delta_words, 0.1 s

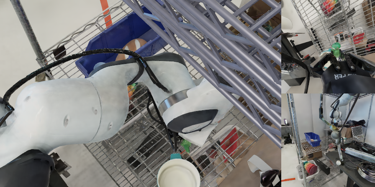R 125 1016 365, -16 99 -2, 94 16 30, 29. Camera 1140, 0 89 45, 100 0 0

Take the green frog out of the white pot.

R right 10 down 2 away 29 ccw 1 tipright 6 close 29
